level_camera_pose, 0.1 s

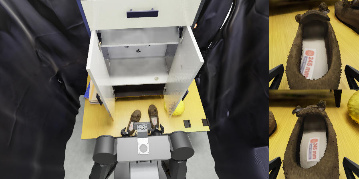R 164 1401 382, -6 39 92, 100 0 7, 99. L -59 1404 339, 32 40 86, 94 0 -35, 99. Camera 1449, -2 88 48, 100 2 0
R541850346494539592600500507099 L485851335532540586594500465099

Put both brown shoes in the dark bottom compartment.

R541850346494539592600500507059 L485851335532539586594500465060
